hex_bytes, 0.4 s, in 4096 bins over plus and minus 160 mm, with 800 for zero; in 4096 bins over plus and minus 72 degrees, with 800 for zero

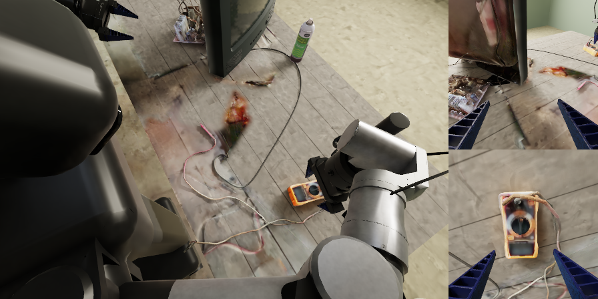R 272 627 144, 3 100 0, 24 0 -97, 87. L -309 474 668, 96 29 2, 3 0 -100, 103. Camera 712, 0 91 41, 100 0 0

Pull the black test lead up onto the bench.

3488C185580D78589E552800800800800800800000
